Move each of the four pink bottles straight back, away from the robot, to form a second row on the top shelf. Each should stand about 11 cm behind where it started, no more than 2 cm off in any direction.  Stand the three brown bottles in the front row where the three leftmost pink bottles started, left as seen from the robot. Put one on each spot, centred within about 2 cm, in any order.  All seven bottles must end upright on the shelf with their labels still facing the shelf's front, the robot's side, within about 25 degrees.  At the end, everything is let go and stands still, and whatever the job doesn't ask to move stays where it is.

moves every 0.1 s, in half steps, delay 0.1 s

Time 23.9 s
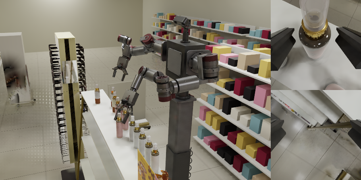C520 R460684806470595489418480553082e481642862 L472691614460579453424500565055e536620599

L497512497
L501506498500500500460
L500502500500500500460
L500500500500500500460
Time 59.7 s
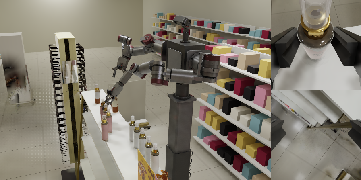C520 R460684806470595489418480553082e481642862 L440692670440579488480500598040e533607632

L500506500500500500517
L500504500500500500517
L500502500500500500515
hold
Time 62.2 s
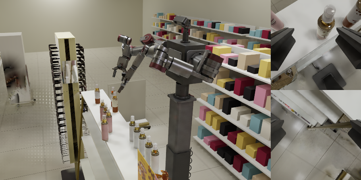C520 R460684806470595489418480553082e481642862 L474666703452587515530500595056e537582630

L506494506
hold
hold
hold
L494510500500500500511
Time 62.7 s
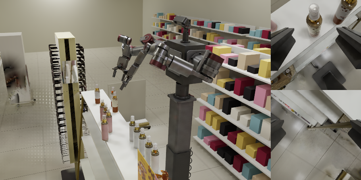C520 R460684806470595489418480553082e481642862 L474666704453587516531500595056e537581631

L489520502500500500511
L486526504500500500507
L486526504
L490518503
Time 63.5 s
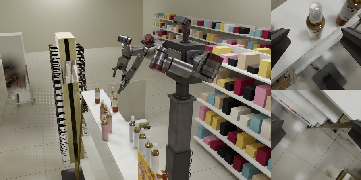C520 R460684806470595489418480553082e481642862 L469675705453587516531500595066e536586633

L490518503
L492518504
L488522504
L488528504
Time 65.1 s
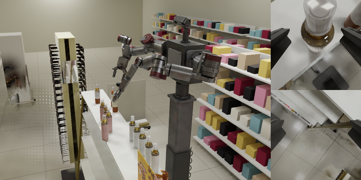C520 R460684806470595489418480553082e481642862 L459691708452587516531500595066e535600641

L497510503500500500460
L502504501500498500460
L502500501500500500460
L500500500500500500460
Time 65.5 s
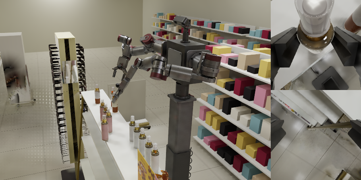C520 R460684806470595489418480553082e481642862 L459693708452587516531500595040e535601642

L500500500500500500461
L500500500500500500461
L509492503
L517486506
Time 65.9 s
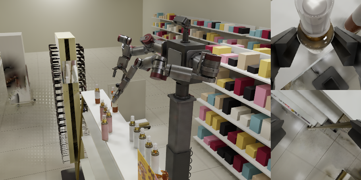C520 R460684806470595489418480553082e481642862 L460693708453587515531500595040e535600642

L521482507
L519480507
L519480507
L513486505
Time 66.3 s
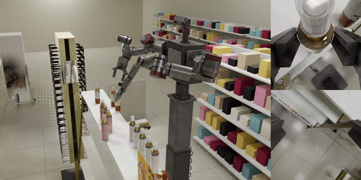C520 R460684806470595489418480553082e481642862 L465690710453587515531500595040e535598642

L502494501
hold
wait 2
L500500494e499500496
L494500475499502497490e495500479
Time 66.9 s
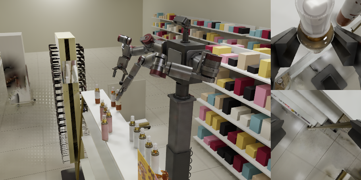C520 R460684806470595489418480553082e481642862 L465689710453587515531500595040e535597639

L488502449499502496490e490500456
L485504423500502494490e487500430
L485504399500504494490e488502407
L486502383501504492490e493504389
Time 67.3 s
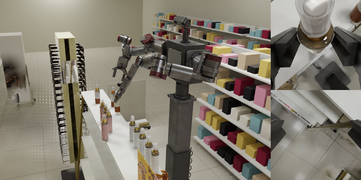C520 R460684806470595489418480553082e481642862 L462689695457589516534500594040e533596626

L492502368503506492490e502506375
L501502360504504495490e514508365
L510498353503504497490e529512358
L518496354503506499490e544514358
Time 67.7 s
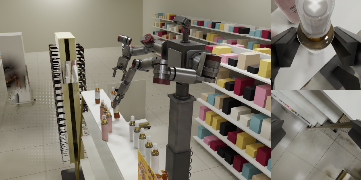C520 R460684806470595489418480553082e481642862 L463689668461590520541497591040e536598601

L524494354504506499490e559516362
L533492359504506501490e571516370
L540492370502506505490e581516384
L542490381502504507490e585514398
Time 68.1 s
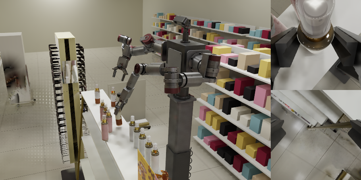C520 R460684806470595489418480553082e481642862 L470688641462589524548497588040e549601575

L544490395500504506490e585514416
L540490412500502506490e576512434
L536492428501502504490e569508448
L527494448e551506465
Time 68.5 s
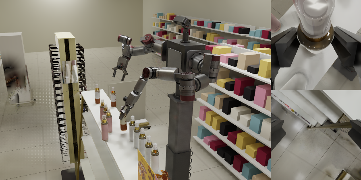C520 R460684806470595489418480553082e481642862 L479686622459588526552499586040e563603560

L517496470499500502490e530504481
L507500487e513502492
hold
hold
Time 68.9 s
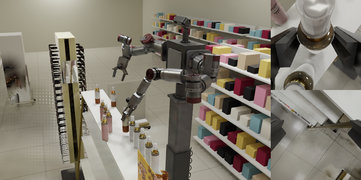C520 R460684806470595489418480553082e481642862 L481685619458587526552499586040e568604557

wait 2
L491506497
L483514494
L481518493
L480520495
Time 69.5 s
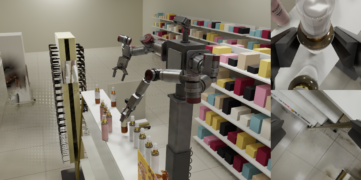C520 R460684806470595489418480553082e481642862 L478687618458587526552500585040e567605557

L479520495
L479520495
L480518495
L486512497
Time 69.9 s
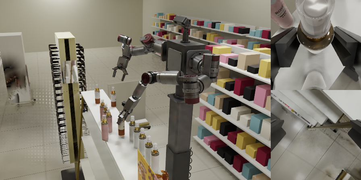C520 R460684806470595489418480553082e481642862 L473691616458587526552500586040e565606559

L494510500
L500510500
L500506500502498501521
L500502500502498501521
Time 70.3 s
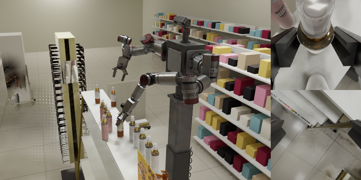C520 R460684806470595489418480553082e481642862 L473693616458587526551499586041e564606559

L500500500500500500519
hold
L500488500
L500476500
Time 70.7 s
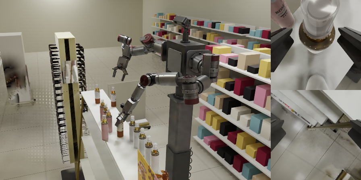C520 R460684806470595489418480553082e481642862 L473693616458587526551499586060e564606559

L500472500
L500470500
L500470500
L499474502
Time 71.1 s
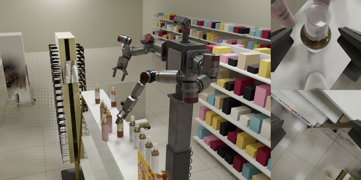C520 R460684806470595489418480553082e481642862 L473687616458587526551499586060e564604559

L497474501
L498472499
L500470500
L500470500
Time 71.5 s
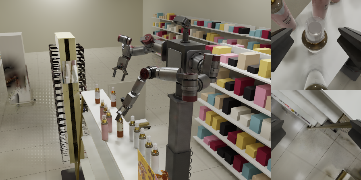C520 R460684806470595489418480553082e481642862 L474682616458587526551499586060e565602559

L497470501
L497474501
L500474500
L500472500
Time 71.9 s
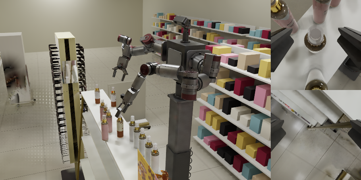C520 R460684806470595489418480553082e481642862 L474677616458587526551499586060e565600559

L500470500
L499470502
L499470502
L497474501
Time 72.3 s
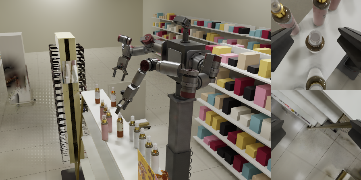C520 R460684806470595489418480553082e481642862 L473670616458587526551499586060e565598560

L498486499
L500496500
hold
hold
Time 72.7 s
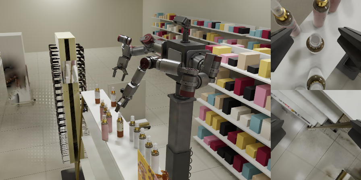C520 R460684806470595489418480553082e481642862 L473669616458587526551499586060e563596561

L495500515500502500500e492498506
L478500556503506503500e471492522
L461500609506512506500e449484543
L451502657508518507500e427478568
L454504691509524510500e417474590
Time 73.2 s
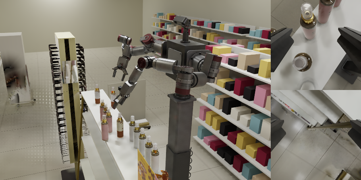C520 R460684806470595489418480553082e481642862 L465669641457583535559497581060e553593572

L463508720511526510500e416470610
L479510732511528512500e423470628
L496512732509528512500e434474638
L512516718507528511500e451478640
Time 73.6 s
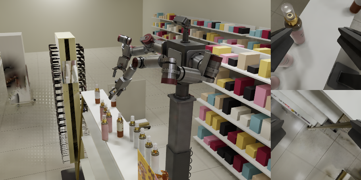C520 R460684806470595489418480553082e481642862 L460671687458576549573496568060e540589595

L525516693507526511500e467484630
L531516664505522510500e481488614
L531514623504518508500e490492588
L525510574502512505500e496496554
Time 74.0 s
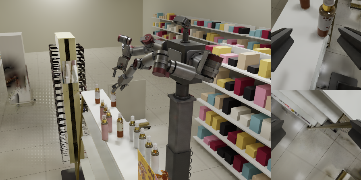C520 R460684806470595489418480553082e481642862 L465674716461572557582499558060e535586614

L511504529e499498521
L502500505
hold
hold
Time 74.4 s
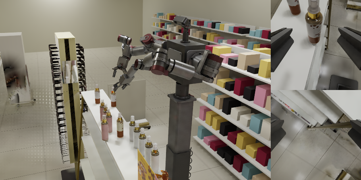C520 R460684806470595489418480553082e481642862 L466674719461571558583499556060e534586619

hold
L495508507500500500506
L490516516500500500506
L490520518
L491524518
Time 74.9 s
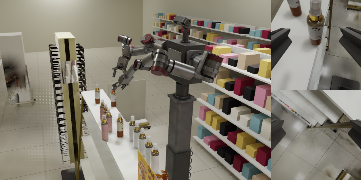C520 R460684806470595489418480553082e481642862 L464676721460571558583500556065e534589621

L490524518
L491522518
L491522518
L495518515
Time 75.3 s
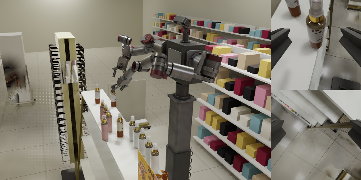C520 R460684806470595489418480553082e481642862 L461680725460571558583500556065e533594625

L495518515
L490520516
L491522518
L493524519
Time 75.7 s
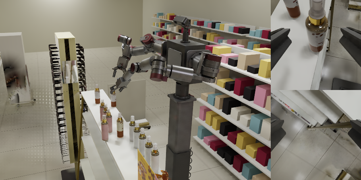C520 R460684806470595489418480553082e481642862 L459683728460571558583500556065e532600628

L493522521
L494518517
L496520518
L494522517
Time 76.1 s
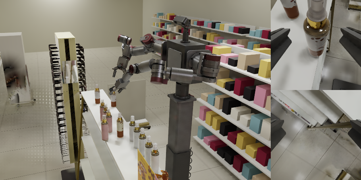C520 R460684806470595489418480553082e481642862 L456687731460571558583500556065e533607634

L493524519
L491522520
L493524521
L498520518
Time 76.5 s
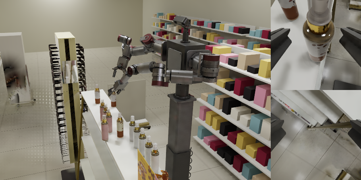C520 R460684806470595489418480553082e481642862 L454691735460571558583501556065e534612639

L502512511499498497460
L502504505498500499460
L501500503500500500460
L503500499500500500460
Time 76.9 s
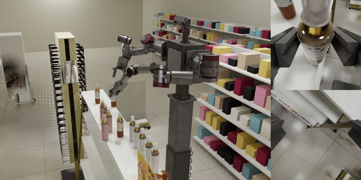C520 R460684806470595489418480553082e481642862 L454692736460571558582500557040e535614642

L499500497500500500461
L498500499500500500461
L504492495
L504478489
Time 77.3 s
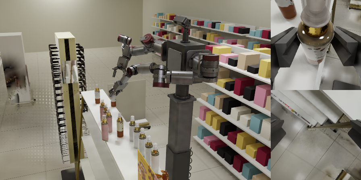C520 R460684806470595489418480553082e481642862 L455692736461571558583499556040e535613640

L502474482
L498472482
L498472482
L500478487
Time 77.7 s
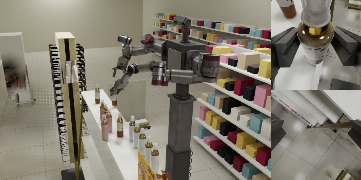C520 R460684806470595489418480553082e481642862 L456688733461572558582499557040e534609636

L498478487
L500474487
L501472485
L502472484
